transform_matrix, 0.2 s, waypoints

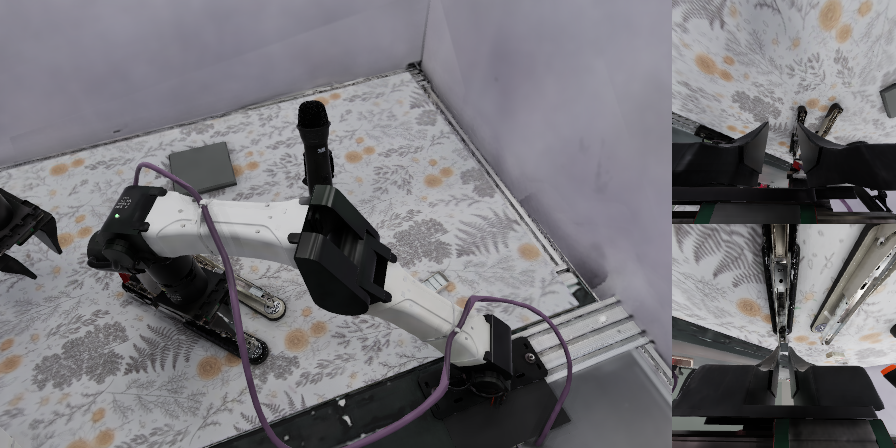R 195 50 70, -11 -11 -99, 70 -72 0, 12. L 367 296 141, 11 11 -99, 71 -71 0, 46. Camera -124 -19 729, 55 -19 -82, -34 -94 -1
right matrix: 0.707 0.699 -0.105 0.195 0.691 -0.715 -0.106 0.050 -0.149 0.002 -0.989 0.070; gripper: 0.012
left matrix: 0.697 0.708 0.111 0.367 0.699 -0.706 0.113 0.296 0.158 -0.001 -0.987 0.141; gripper: 0.046

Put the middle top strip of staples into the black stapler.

right matrix: 0.718 0.688 -0.106 0.193 0.680 -0.726 -0.104 0.054 -0.148 0.003 -0.989 0.064; gripper: 0.007
left matrix: 0.697 0.708 0.110 0.367 0.699 -0.706 0.112 0.295 0.157 -0.001 -0.988 0.141
